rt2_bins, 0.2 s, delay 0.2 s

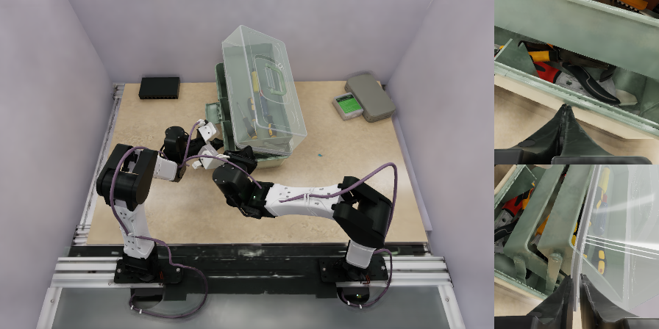R 311 12 209, 98 5 -19, 19 -48 85, 5. L 417 94 85, 52 -83 -19, -85 -52 -9, 0. Camera -161 15 972, 48 -1 -88, -1 -100 0

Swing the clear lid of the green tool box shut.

0 129 133 115 110 127 129 255 128 128 128 128 128 128 255
